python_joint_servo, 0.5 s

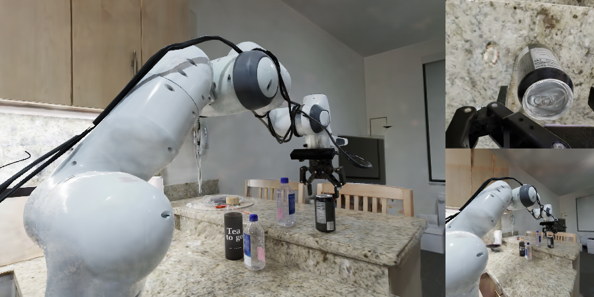R joints 1 36 2 -70 -1 114 2, 768 41 121, 13 1 -99, -4 100 0, 87. Camera -112 -338 274, 72 70 3, 70 -72 -3
arm.servo_j([0.023, 0.630, 0.041, -1.221, -0.016, 1.993, 0.040])
arm.gripper.move(0.087)

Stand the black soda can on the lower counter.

arm.servo_j([0.022, 0.644, 0.040, -1.262, -0.016, 2.066, 0.039])
arm.gripper.move(0.088)
